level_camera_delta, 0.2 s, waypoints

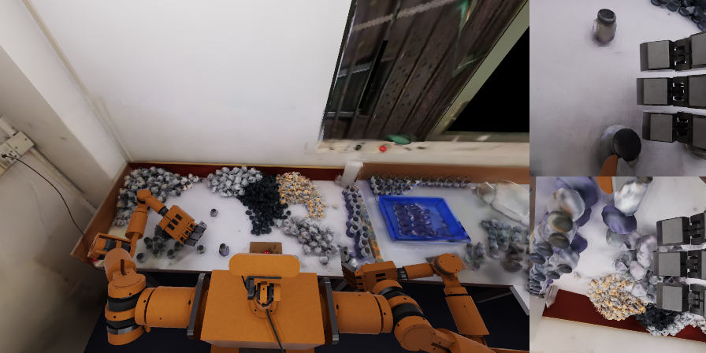R 458 1046 360, 23 53 82, 81 36 -46, 59, tips -135 -48 135, -161 -117 132, -137 -145 130, -113 -170 117. L -401 1089 523, -7 90 43, 98 -1 18, 34, tips -133 62 127, -133 105 124, -105 128 124, -81 152 113. Camera 1133, 0 76 65, 100 -1 0

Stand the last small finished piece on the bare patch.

R498521479523491498499t500499499i501501500m501501500r501501500 L500500500498500500490t501501499i504495496m509491496r508491497
